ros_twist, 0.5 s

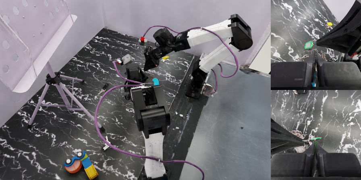R 283 -201 104, 68 38 -62, 27 -93 -26, 2. L 279 -160 105, 31 -89 -34, -66 -45 60, 2. Camera -4 472 844, 28 -55 -79, -89 -45 0

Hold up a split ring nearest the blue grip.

right_twist: {linear: {x: 0.002, y: 0.000, z: 0.002}, angular: {x: 0.00, y: -0.01, z: -0.01}}
right_gripper: {position: 0.000}
left_twist: {linear: {x: 0.000, y: 0.000, z: 0.002}, angular: {x: 0.00, y: 0.00, z: 0.00}}
left_gripper: {position: 0.000}
